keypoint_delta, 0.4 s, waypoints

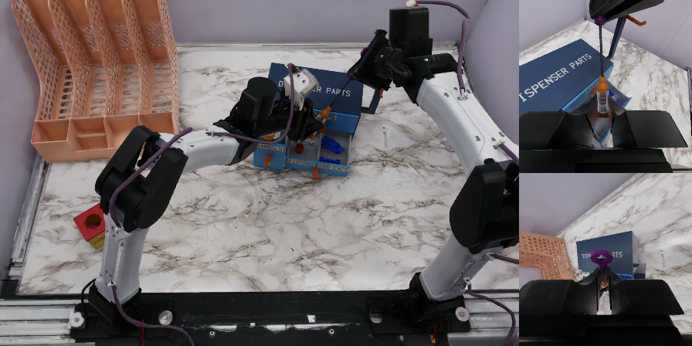R 215 692 648, -18 62 76, 85 49 -19, 14. L 134 784 586, 86 23 45, 49 -18 -85, 21. Camera 917, 1 87 50, 100 -1 0

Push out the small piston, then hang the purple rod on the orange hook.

R480528485512508496487494501 L500500500490504517510497482
